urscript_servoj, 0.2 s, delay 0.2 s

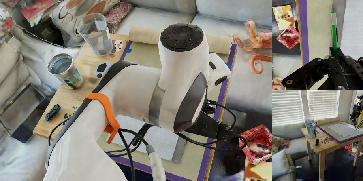R joints -20 -15 2 -131 1 122 -5, 471 -150 86, 10 -1 -100, 23 97 2, 8. Camera 151 -179 724, 51 26 -82, 13 -97 -22
servoj([-0.3433, -0.2569, 0.0269, -2.2846, 0.0165, 2.1313, -0.0787])
rq_move(233)

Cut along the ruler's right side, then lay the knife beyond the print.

servoj([-0.3437, -0.1984, 0.0327, -2.2222, 0.0059, 2.1166, -0.0683])
rq_move(254)
